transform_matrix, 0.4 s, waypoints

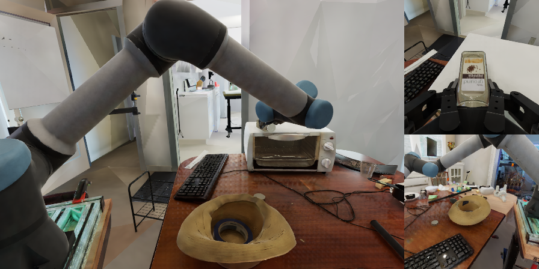R 767 415 227, 5 82 -57, 100 -5 0, 38. Camera 269 -379 455, 23 93 -28, 97 -25 -5
matrix: 0.031 0.998 0.045 0.767 0.570 -0.055 0.820 0.415 0.821 0.000 -0.571 0.227; gripper: 0.038

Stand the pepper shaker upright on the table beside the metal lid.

matrix: 0.262 0.964 0.033 0.760 0.601 -0.190 0.777 0.371 0.755 -0.184 -0.629 0.260; gripper: 0.001
